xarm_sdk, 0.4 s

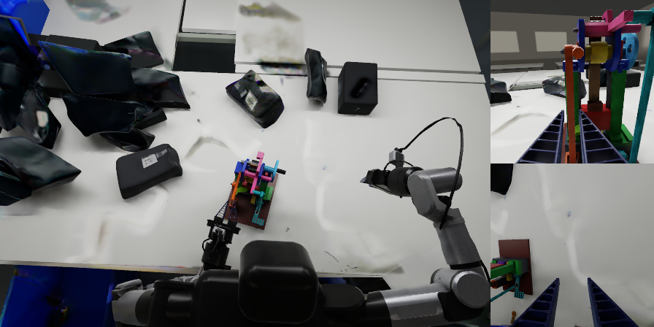R 416 -389 277, 36 22 -91, -24 -92 -32, 37. L 346 92 184, 95 -24 18, -24 -97 -1, 21. Camera 55 48 1298, 38 0 -93, 4 -100 2
right.set_servo_cartesian([415.8, -389.3, 276.5, -160.7, -16.1, -20.4])
right.set_gripper_position(307)
left.set_servo_cartesian([346.0, 92.4, 183.9, -3.5, -79.5, 169.6])
left.set_gripper_position(175)

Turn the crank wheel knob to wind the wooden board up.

right.set_servo_cartesian([416.0, -388.7, 277.1, -162.3, -18.1, -14.9])
right.set_gripper_position(314)
left.set_servo_cartesian([346.2, 92.3, 183.7, -3.4, -79.6, 169.4])
left.set_gripper_position(180)
